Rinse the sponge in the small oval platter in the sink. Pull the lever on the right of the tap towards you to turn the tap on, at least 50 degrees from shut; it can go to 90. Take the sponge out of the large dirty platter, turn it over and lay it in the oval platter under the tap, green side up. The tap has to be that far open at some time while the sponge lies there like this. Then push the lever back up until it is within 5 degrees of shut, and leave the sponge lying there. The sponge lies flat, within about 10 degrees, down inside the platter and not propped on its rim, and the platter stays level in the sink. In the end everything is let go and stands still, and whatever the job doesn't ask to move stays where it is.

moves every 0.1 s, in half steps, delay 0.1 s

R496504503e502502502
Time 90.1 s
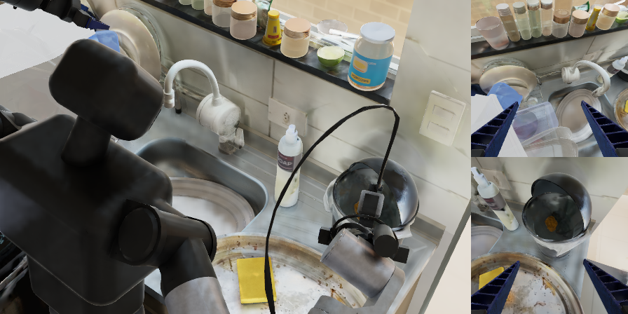C544 R563737441520560578596503473104e505704342 L419677552564561547561498420103e329675505

R484514511499496504500e507506505
R465530521496492513500e514514512
R449544530493490518500e522520518
R434552539489488518500e527524523
R419560544488482521500e532528529
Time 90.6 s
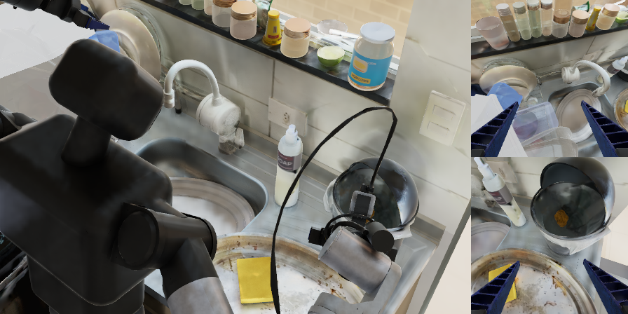C544 R556744446511564576597511477104e508707344 L419677552564561547561498420103e329675505

R406562542484480521500e537528534
R399564537480478522500e540528541
R393562535477476521500e543528547
R393562524473476517500e544524551
R394558512470474512500e543520555
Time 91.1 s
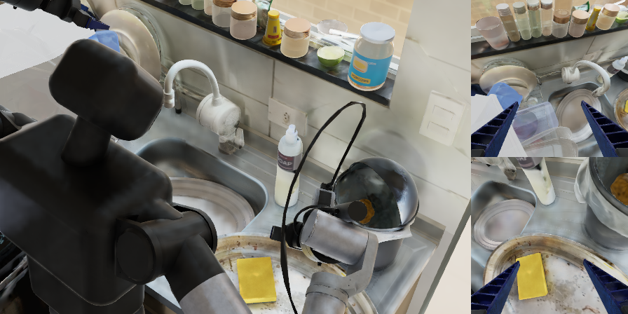C544 R529762455482578560596528492104e519714356 L419677552564561547561498420103e329675505

R404552500469474506500e541516557
R417548489467476500500e539510558
R431542480466478494500e539504558
R446538472468480490500e537498558
R463532466469482486500e533492555
